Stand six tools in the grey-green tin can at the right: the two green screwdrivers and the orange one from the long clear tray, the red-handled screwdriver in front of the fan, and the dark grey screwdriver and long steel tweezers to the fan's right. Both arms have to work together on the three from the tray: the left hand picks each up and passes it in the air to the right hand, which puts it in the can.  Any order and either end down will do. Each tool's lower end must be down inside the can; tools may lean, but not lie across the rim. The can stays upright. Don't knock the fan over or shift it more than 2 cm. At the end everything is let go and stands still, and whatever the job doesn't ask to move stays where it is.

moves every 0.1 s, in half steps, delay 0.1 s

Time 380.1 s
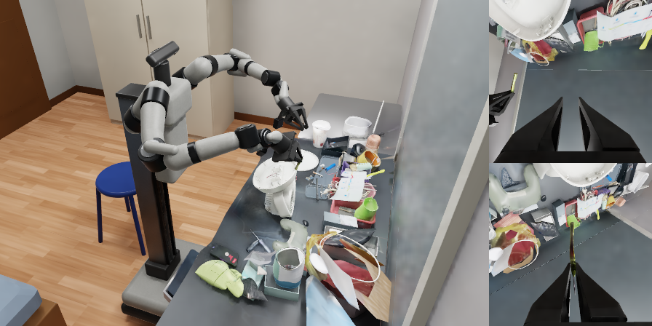C534 R545683521564574522530450581008e432661498 L558689588558553438565515575026e482658689

R481580379483542519500 L571544583483450523500
R480582378481542519500e483522495 L571540583483450523500
R479580380481540519500e493526498 L568540578483452523500
R481578384483540517500 L568544580483452523500
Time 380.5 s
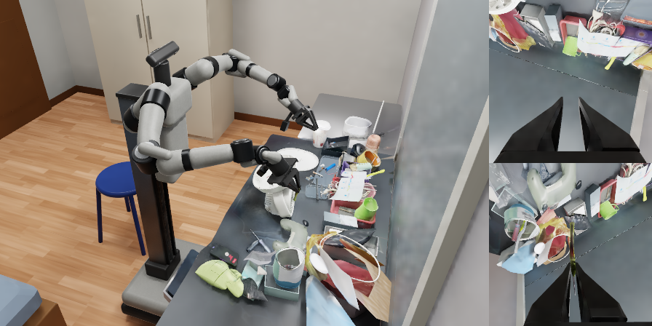C534 R542698498557582496558464573008e428662497 L572697603568556453532535588026e480660691

R483574390483538517500 L563548571481454524500
R484574395485538518500 L557552559481456524500
R489560426488528515500 L549560549483456523500
R493544450491518510500 L542564542482458521500
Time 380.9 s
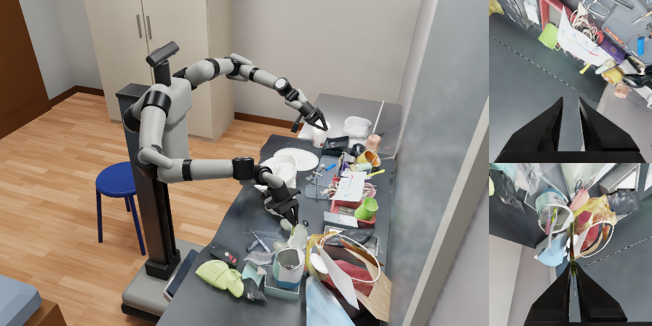C534 R538711475543586472579479557008e429666498 L584707617571563468496549587026e482665689

R499520479495508504500 L535572532482460521500
R499506492 L531578529482460521500
L522586515482462521500
L518592509482462521500
